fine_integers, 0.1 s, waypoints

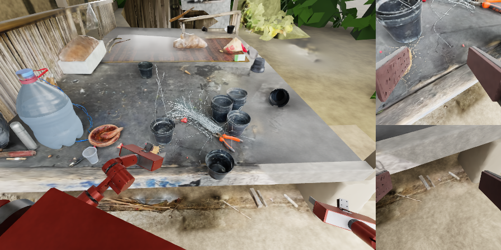R 601 -384 146, 73 4 -68, 4 -100 -1, 94. L 567 344 171, 79 -7 -61, -10 -100 0, 62. Base. Head 21 41. Camera 103 21 842, 70 26 -67, 36 -93 2
60107,-38353,14644,-28589,-514,-12383,9379,56684,34374,17146,27839,-1365,13654,6235,0,0,0,3694,7168

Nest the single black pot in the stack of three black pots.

60085,-38299,14572,-28590,-498,-12414,9378,58164,28555,22261,27131,-2387,13952,5984,-8,-8,11,3668,7167
